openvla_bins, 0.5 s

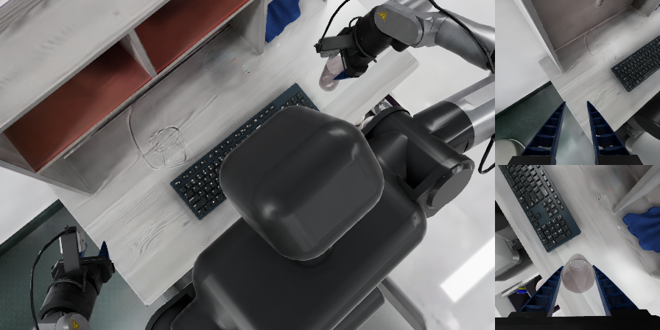R 228 -254 1191, -34 24 91, -19 -96 18, 54. L -344 185 1031, -7 -46 89, 99 -11 2, 38. Camera 1246, 0 -19 -98

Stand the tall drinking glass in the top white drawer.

128 126 116 128 128 128 31 128 128 128 128 128 128 96
